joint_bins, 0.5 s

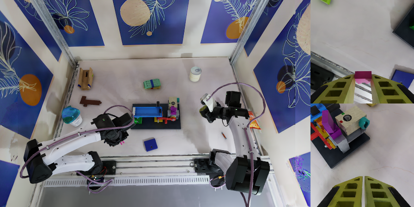R joints -11 59 42 -45 -37 -48, 252 -254 144, 49 52 -70, 73 -68 0, 0. L joints -56 63 50 -72 -10 -88, 121 178 113, 18 3 -98, 55 -83 7, 19. Camera -169 -15 949, 51 1 -86, -2 -100 -2

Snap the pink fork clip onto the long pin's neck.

128 128 128 128 128 128 0 75 114 124 137 104 106 0
